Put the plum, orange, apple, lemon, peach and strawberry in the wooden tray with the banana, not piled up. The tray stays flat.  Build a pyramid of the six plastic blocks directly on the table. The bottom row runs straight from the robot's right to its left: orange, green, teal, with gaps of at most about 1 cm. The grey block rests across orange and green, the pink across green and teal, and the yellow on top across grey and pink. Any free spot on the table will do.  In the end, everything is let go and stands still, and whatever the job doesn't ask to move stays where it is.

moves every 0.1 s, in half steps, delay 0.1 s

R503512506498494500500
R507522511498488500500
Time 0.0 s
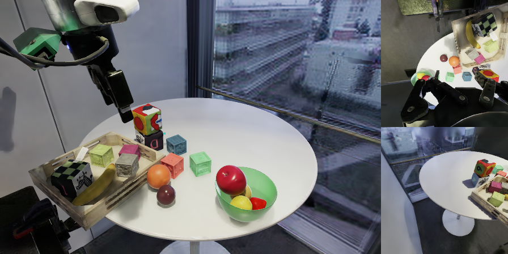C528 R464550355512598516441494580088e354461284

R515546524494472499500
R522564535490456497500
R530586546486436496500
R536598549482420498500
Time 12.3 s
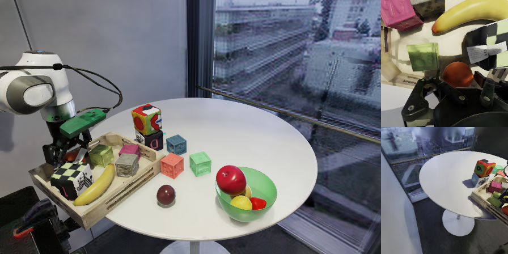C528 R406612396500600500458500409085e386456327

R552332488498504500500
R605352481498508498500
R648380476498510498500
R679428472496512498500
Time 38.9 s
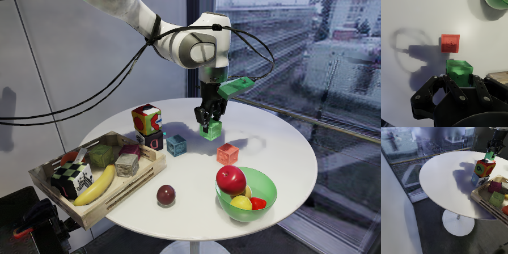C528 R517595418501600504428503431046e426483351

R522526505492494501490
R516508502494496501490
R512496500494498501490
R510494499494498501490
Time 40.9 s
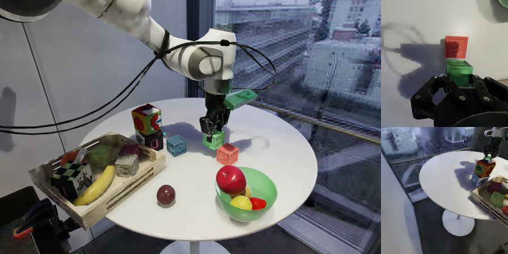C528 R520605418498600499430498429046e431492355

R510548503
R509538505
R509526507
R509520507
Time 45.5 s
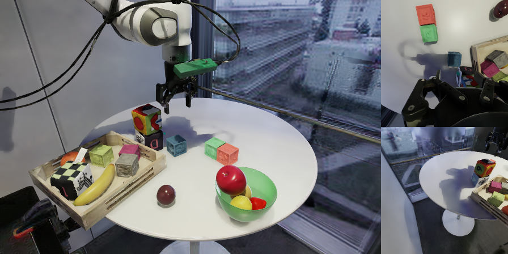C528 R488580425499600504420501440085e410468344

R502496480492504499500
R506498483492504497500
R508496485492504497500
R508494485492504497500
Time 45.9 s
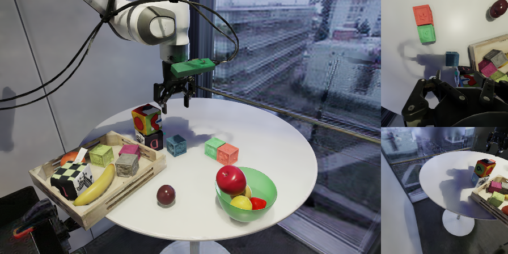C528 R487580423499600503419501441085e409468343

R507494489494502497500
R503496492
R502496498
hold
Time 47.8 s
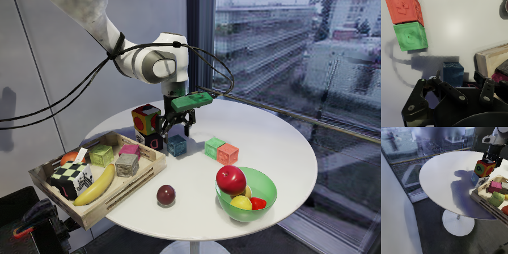C528 R487607420500600496418498442085e415477353

R506544517510500501500
R506528517510500501500
R506520517510500501500
R506514517510500501500
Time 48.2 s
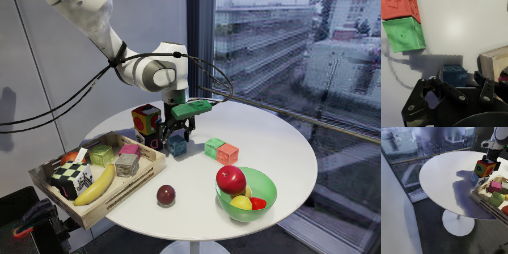C528 R487612419500600496418498442085e416479354

R506514517510500501500
R506514517510500501500
R506514517510500501500
R504512513508498501500
R505510509
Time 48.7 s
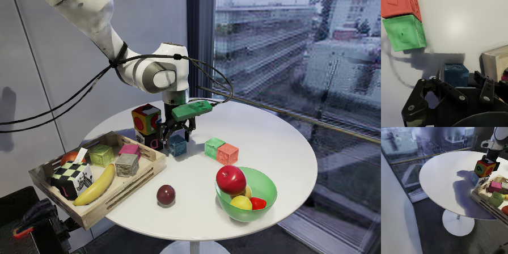C528 R487613421500600498418499443085e417479354

R501506504
hold
hold
hold
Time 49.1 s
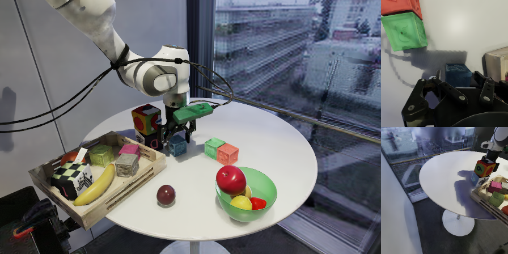C528 R487614421500600500419500442085e418480354

hold
hold
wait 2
R500498498498500500460
R500498498498500500460
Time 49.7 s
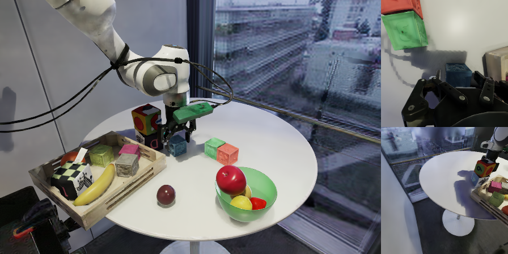C528 R487614422500600501419500442084e418480354

R500498498498500500460
R500500498498500500460
R500500498498500500460
R498500498498500500460
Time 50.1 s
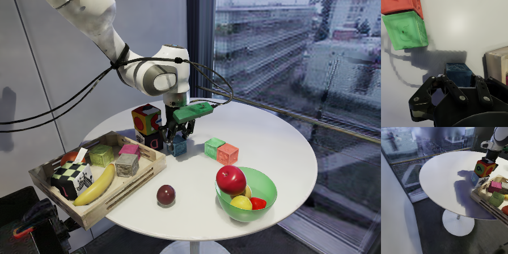C528 R488614422500600501419500442051e418480354

R498502498498500500460
R498502498498500500460
R498502498498500500460
hold
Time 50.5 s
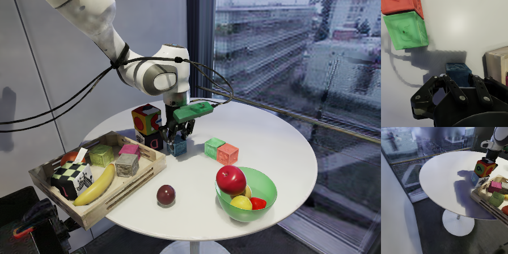C528 R488614422500600501419500442046e418480354

hold
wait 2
R502488496
R507472495
R534452502498494502490
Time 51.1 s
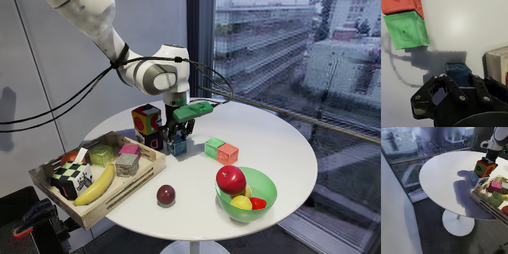C528 R488614422500600500419500442046e418480354

R565432510500488500490
R594422520500480500490
R614426524502474500490
R612444526502476500490
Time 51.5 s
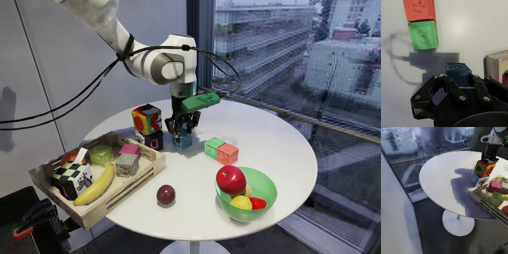C528 R495606424500600499422500437046e419480354

R603464527502480500490
R579482526502484502490
R557490525502488502490
R538496521502492502490
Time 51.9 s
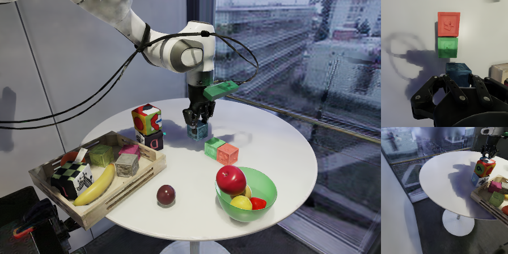C528 R507599425501600499428500431046e424484354

R522496515
R515494510
R511492505
R510490503
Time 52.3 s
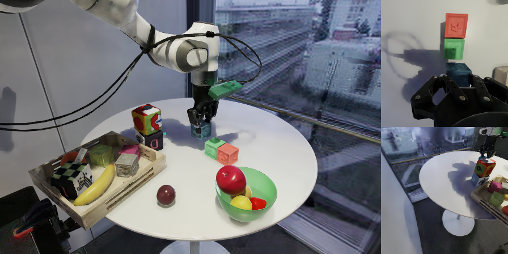C528 R511600428500600499429499429046e426488356

R508490501
R508492501
R504494499
R502498500
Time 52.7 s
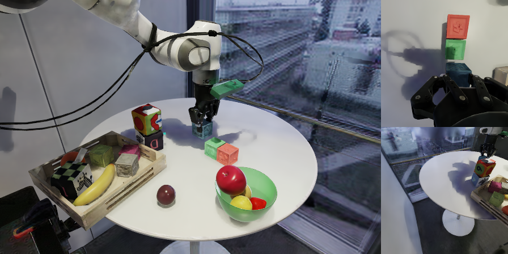C528 R512599428500600500430500429046e427488355

hold
hold
hold
hold
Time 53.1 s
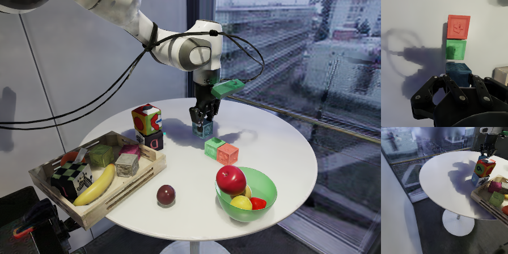C528 R512599428499600500430500428046e428489355

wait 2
R500514498
R502526496
R502544496
R506558497
R508560499
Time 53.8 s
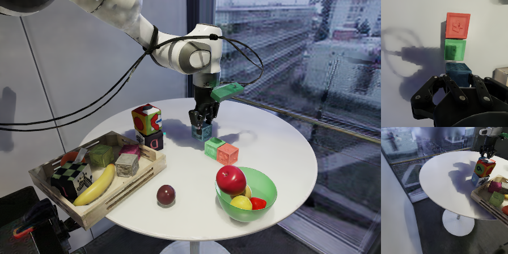C528 R511602427498600499430498428046e428490355

R512556501
R512546503
R511534505504500497490
R511524507504500497490
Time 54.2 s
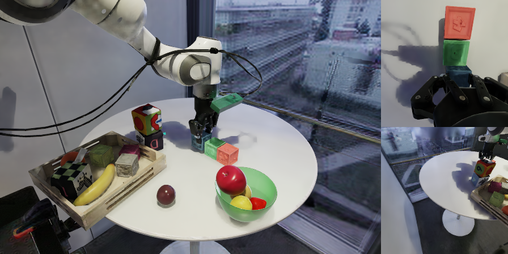C528 R511610426498600498430497428046e430493357

R511518509504500497490
R511512509505500495490
R511510509507500495490
R509508509507500495490
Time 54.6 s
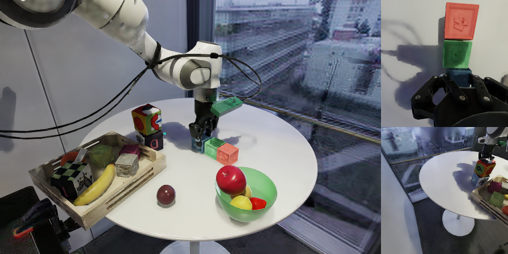C528 R511613426498600498430497428046e431495358

R507504507504500497490
R507504507
R505502507
R505502507
R505502505
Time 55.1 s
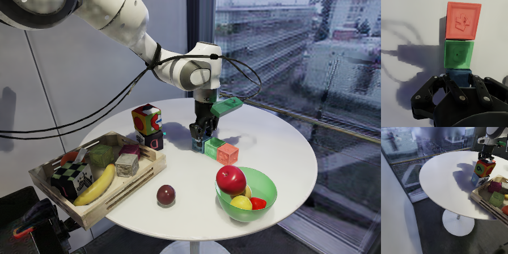C528 R512614427499600498430498428046e431495358

R504502502
hold
hold
hold
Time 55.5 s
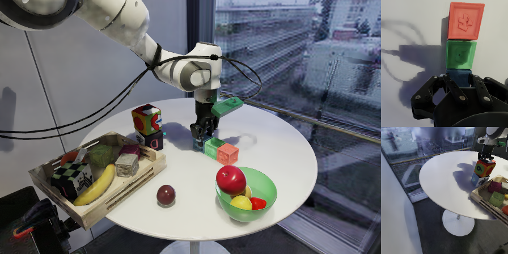C528 R512614427500600500430499428046e431495358

hold
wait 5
R496502498500500500539
R496502498500500500539
R496500500500500500539
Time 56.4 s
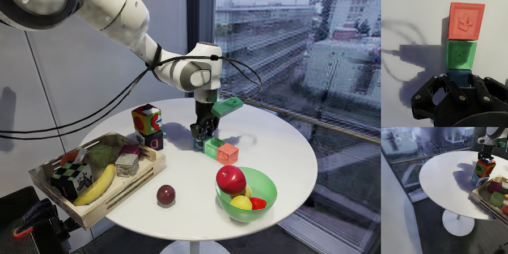C528 R513614427500600500430500428050e431495357

R498498500500500500531
R500496500500500500523
R500496500500500500514
R500496500500500500506
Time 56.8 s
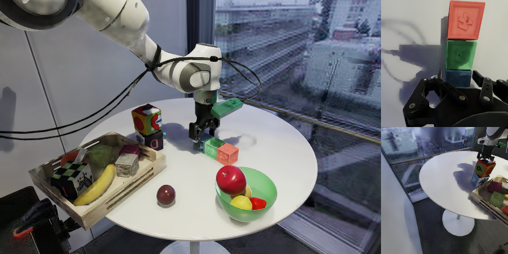C528 R512615427500600500430500428083e431495357

R500496500
R500496500
R500496500
R500496500
R500496500
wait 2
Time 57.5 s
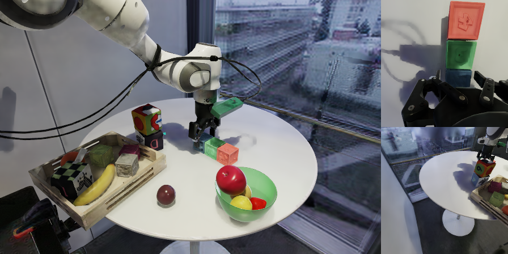C528 R512614427500600500430500428085e431495357

R498482498
R498466498500504500500
R492428497500510500500
R485396492500518502500
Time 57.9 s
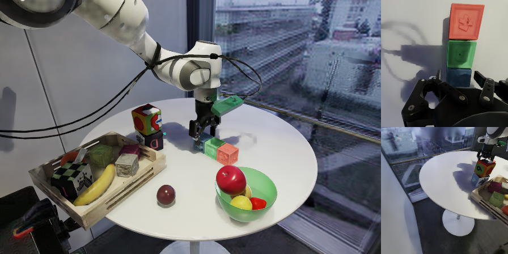C528 R513613428500600500430501428085e431495357

R456366480498530504500
R431346471496540503500
R396352459496550503500
R370364447496554503500
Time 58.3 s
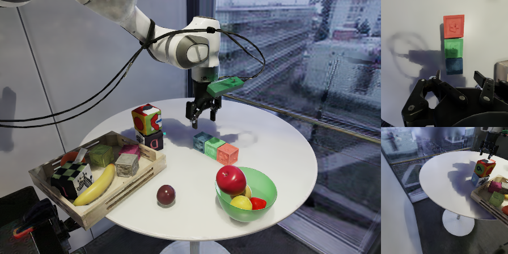C528 R510593428501600502422502438085e425484352

R343394436494558503500
R328418426494560503500
R319444419494562503500
R317460417496562501500
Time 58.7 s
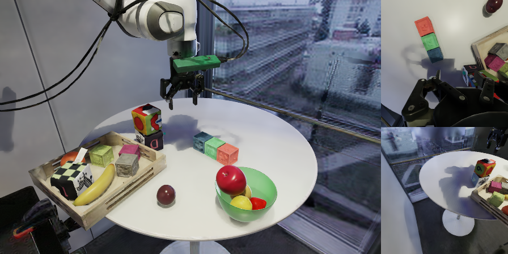C528 R490576424500600502408501461085e410468343

R321480419496560500500
R324494422498558498500
R343522432500550496500
R362546440500544496500
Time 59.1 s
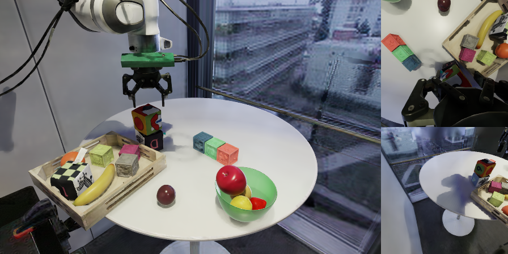C528 R463573415498600499401498489085e397458330

R405564456500536496500
R439574468500528496500
R474562483501520494500
R495548493500516496500
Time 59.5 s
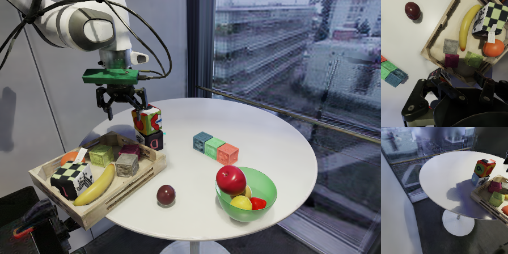C528 R447582408498600500400498504085e391456323

R503526504500512496500
R509512509500508496500
R510506513500506496500
R510504513500506496500
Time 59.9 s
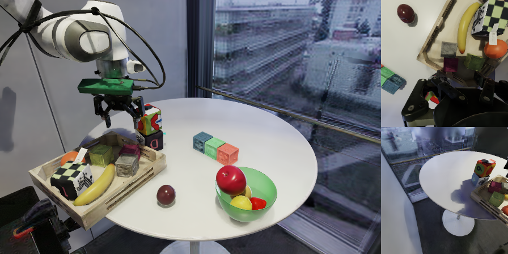C528 R446587406498600500400498508085e391456323

R509504511
R509504511
R507504509
R505502509
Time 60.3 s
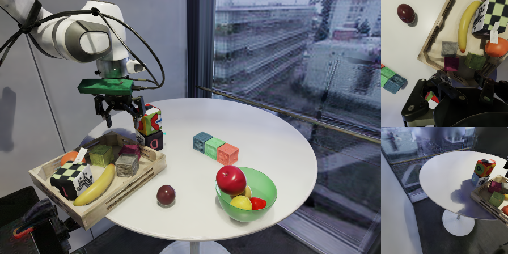C528 R446587407499600501400499509085e391456324

R505500507
R505498507
R505498505
R505498505
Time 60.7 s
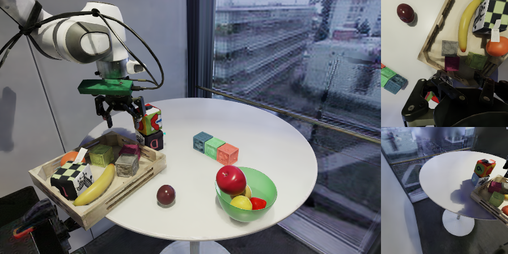C528 R447587407500600500401500510085e391456324

hold
hold
hold
R499500496
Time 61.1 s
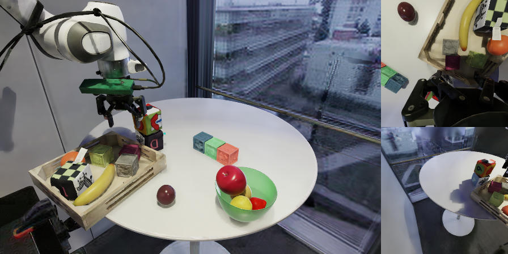C528 R447587408500600501401500510085e392456325

R499498496
R499498496
R499498496
R499498496
R499498496
R499516496
R499532494
R499568494
R501598494
R500612496
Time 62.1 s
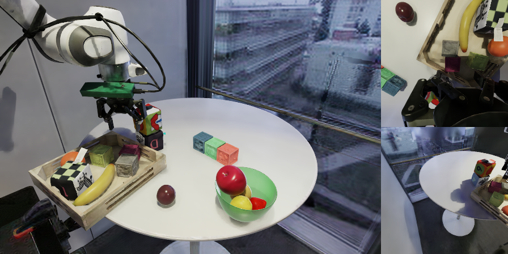C528 R447591407500600499401500510085e393457328

R500616498
R500600500
R500582504
R497558506
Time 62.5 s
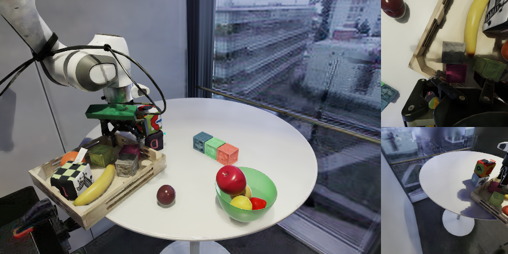C528 R447607406500600497401501511085e398461337

R497540508506498501500
R497522510506498501500
R497510510506498501500
R499504512506498501500
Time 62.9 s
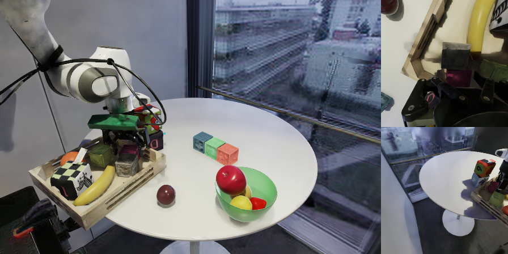C528 R447613405500600497401501510085e400463341

R499502512506498501500
R499502512506498501500
R497502512506500501500
R497502508
R500504504
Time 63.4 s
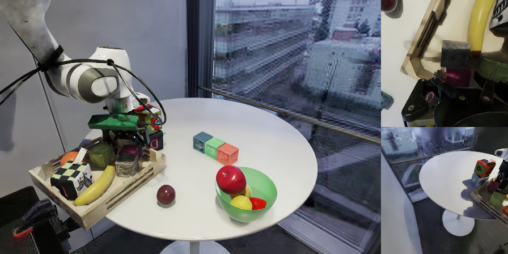C528 R447613407500600498400501510085e400464341

hold
hold
hold
hold
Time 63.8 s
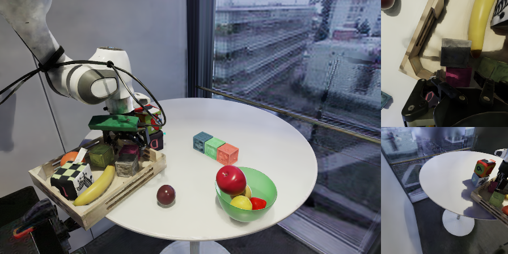C528 R447613407500600500401500510085e401464342

hold
hold
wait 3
R498498498500500500460
R498498498500500500460
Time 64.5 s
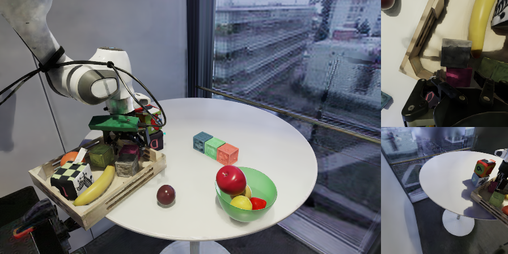C528 R447613407500600500401500510084e401464342

R498498498500500500460
R498498498500500500460
R498498498500500500460
R498498500500500500460
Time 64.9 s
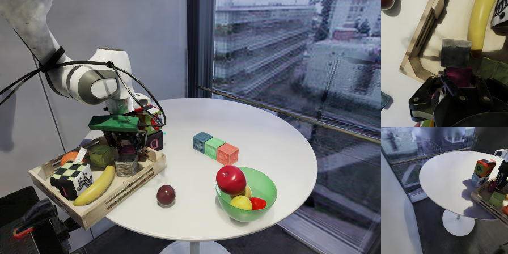C528 R447613407500600500401500510051e401464342

R498500500500500500460
R498500500500500500460
R498500500500500500460
hold
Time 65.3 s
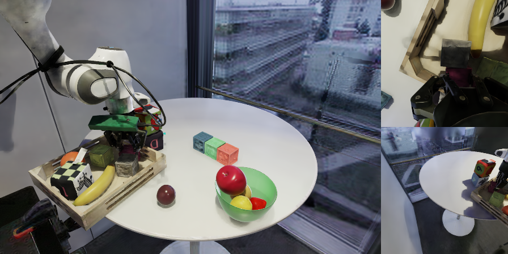C528 R447613407500600500401500510046e400463341

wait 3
R498482500
R498466500
R500422502
R500380500
R516344484498504502490
R535322466498510502490
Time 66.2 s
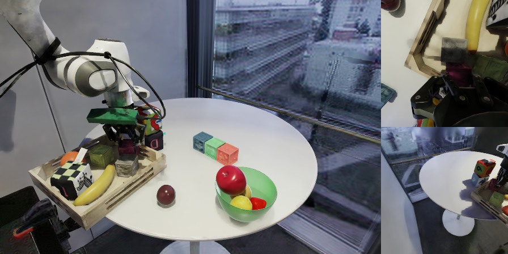C528 R447605408500600501400500510046e398461336

R587340452496524500490
R632366446496534500490
R668412465494544499490
R687448487492550499490
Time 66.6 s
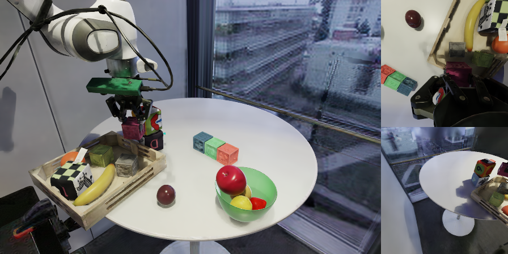C528 R458583403500600503402499520046e393456324

R691482524492554501490
R691504552490556503490
R688526578491554505490
R688540594491554505490
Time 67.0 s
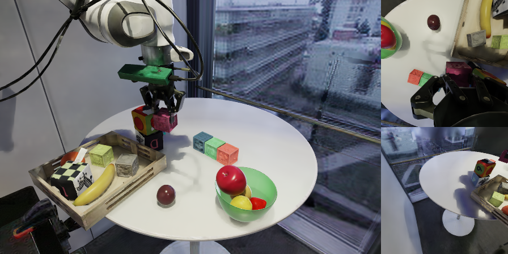C528 R483577404501600504411500545046e401460330

R673554598491548505490
R659562599491542505490
R626570584492532503490
R602572571492524503490
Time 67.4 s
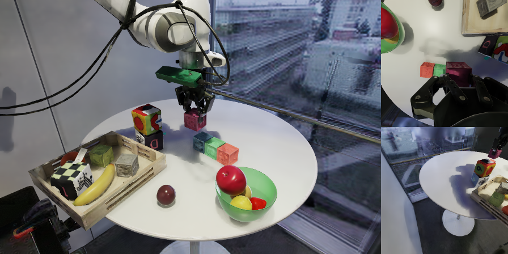C528 R505584416501600503423499564046e416472345

R569562547494516503490
R547548530494510503490
R530526516494506501490
R519506508494504501490
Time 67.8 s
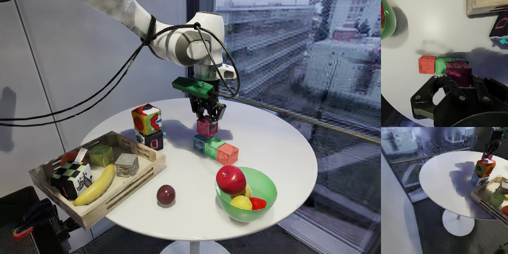C528 R514594423501600502427499569046e424483353

R513496506496504501490
R510492503496504503490
R508494501496504503490
R508496499496504503490
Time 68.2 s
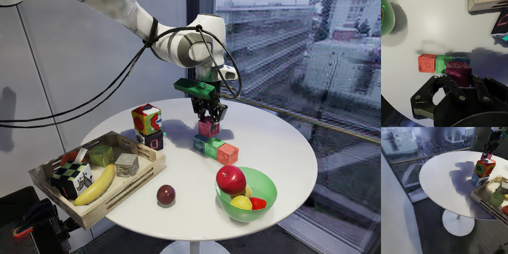C528 R515594424501600502427499569046e425485354

R508500499
R508502499
R506504499
R504502500
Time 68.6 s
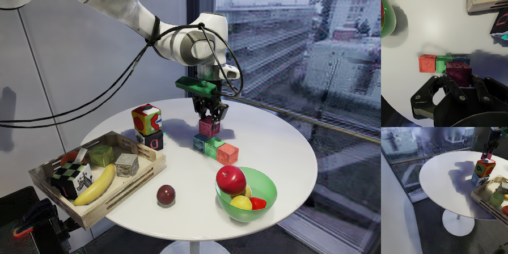C528 R515594424499600501428499570046e426486354

hold
hold
hold
R498498498
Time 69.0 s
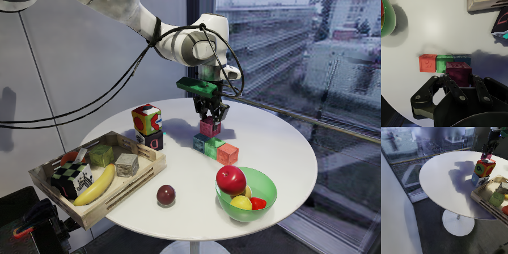C528 R516594424499600500429499570046e426487355

R496498498
R496498498
R496498498
R496498498
R496498498
R494508497
R493518495
R493526493
R495532493
R498532498
R502530500
R504524502
